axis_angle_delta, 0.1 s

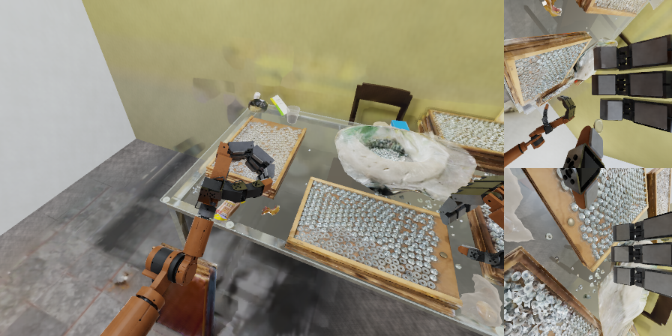R 409 -527 123, 9 5 -99, -91 42 -6, 57, tips -134 -48 135, -158 -114 132, -134 -143 130, -111 -169 117. L 513 -47 225, -29 -93 -25, 94 -23 -24, 17, tips -133 65 124, -122 94 117, -89 111 117, -65 134 105. Base. Camera 85 2 649, 74 0 -67, -1 -100 0

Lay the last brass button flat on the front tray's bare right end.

right position: 0.0 0.0 0.0; gripper: 5.6; thumb: 0.0 0.0 0.0; middle: 0.0 0.0 0.0
left position: 0.4 -0.3 1.7; rotation: -0.68 0.64 -0.35 17.3; gripper: 1.6; thumb: 0.1 -0.1 0.1; index: 0.0 0.0 0.0; middle: 0.0 0.0 0.0; ring: 0.0 0.0 0.0
base: 0.0 0.0 0.0
